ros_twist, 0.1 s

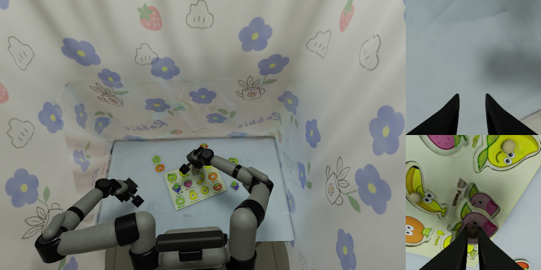R 467 -15 52, 1 2 -100, 76 65 2, 10. L 302 325 108, 0 -2 -100, -73 69 -1, 27. Camera -98 -44 1299, 52 -1 -85, -6 -100 -2

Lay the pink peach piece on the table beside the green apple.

right_twist: {linear: {x: -0.022, y: -0.237, z: 0.011}, angular: {x: 0.00, y: 0.00, z: 0.00}}
right_gripper: {position: 0.000}
left_twist: {linear: {x: 0.000, y: 0.000, z: 0.000}, angular: {x: 0.00, y: 0.00, z: 0.00}}
left_gripper: {position: 0.027}
